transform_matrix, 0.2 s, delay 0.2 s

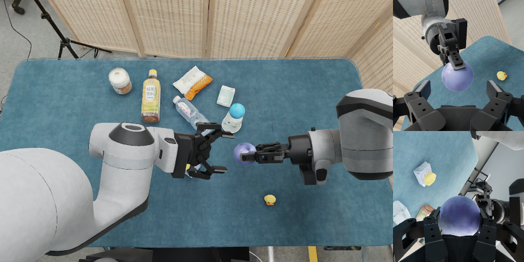R 376 -118 203, -10 94 -32, -52 22 83, 50. L 370 -64 217, 11 -94 -33, -83 10 -55, 84. Camera 174 5 842, 37 3 -93, 10 -99 1
right matrix: -0.848 -0.519 -0.103 0.376 -0.249 0.220 0.943 -0.118 -0.467 0.826 -0.316 0.203; gripper: 0.050
left matrix: -0.549 -0.829 0.105 0.370 -0.329 0.098 -0.939 -0.064 0.769 -0.550 -0.326 0.217; gripper: 0.084

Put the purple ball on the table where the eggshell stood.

right matrix: -0.848 -0.519 -0.103 0.376 -0.249 0.220 0.943 -0.118 -0.467 0.826 -0.316 0.202; gripper: 0.009
left matrix: -0.550 -0.829 0.104 0.372 -0.323 0.097 -0.942 -0.073 0.770 -0.551 -0.321 0.216; gripper: 0.085
